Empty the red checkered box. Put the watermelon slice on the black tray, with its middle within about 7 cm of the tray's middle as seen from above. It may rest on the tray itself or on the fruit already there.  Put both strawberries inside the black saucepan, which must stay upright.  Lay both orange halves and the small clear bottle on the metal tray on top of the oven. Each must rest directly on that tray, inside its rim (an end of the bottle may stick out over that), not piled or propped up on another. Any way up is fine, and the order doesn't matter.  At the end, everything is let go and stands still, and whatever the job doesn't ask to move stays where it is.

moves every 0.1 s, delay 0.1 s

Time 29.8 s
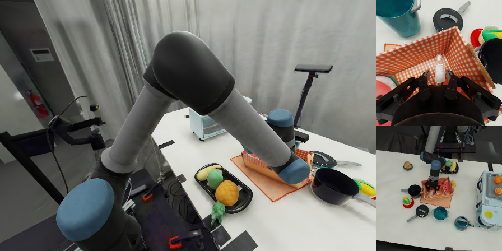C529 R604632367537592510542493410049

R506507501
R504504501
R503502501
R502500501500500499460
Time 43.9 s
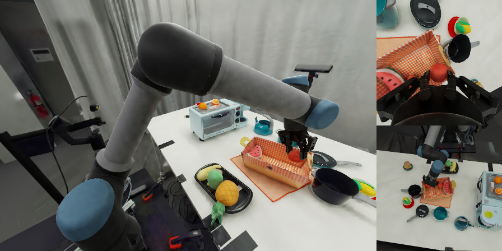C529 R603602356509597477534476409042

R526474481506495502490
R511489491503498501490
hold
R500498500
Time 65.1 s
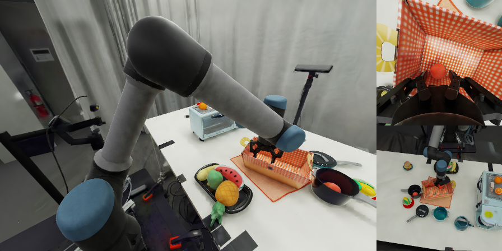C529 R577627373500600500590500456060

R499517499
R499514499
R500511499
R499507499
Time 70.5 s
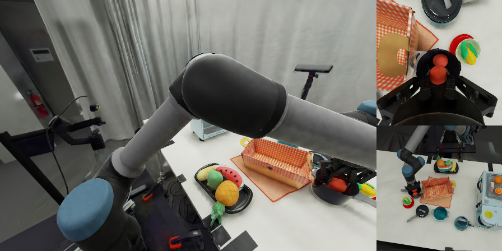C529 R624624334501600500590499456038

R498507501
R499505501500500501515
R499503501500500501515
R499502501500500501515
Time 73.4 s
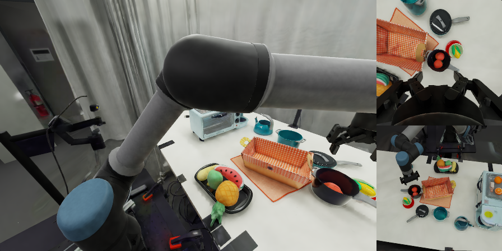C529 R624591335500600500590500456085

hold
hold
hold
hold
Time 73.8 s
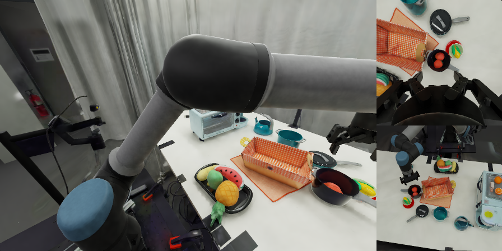C529 R624591335500600500590500456085

hold
hold
hold
hold
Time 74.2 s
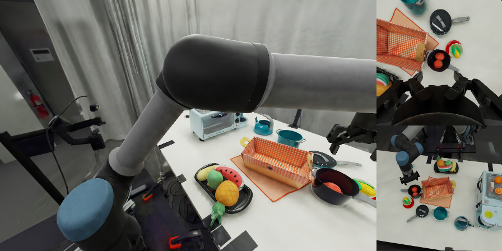C529 R624591335500600500590500456085

done
